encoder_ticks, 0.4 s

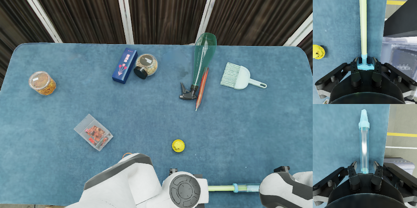R joints -17 3 -15 -167 3 170 4, 280 -431 31, 0 0 -100, -99 -10 0, 56. L joints -32 10 -18 -156 11 164 -21, 238 -64 27, -1 1 -100, -100 -9 1, 46. Camera 242 -3 844, 36 3 -93, 10 -100 1
1852,2079,1876,144,2086,3982,2092,56,1682,2160,1842,275,2177,3918,1807,46

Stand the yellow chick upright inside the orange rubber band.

1852,2078,1876,144,2086,3982,2093,56,1681,2162,1845,280,2178,3920,1802,46
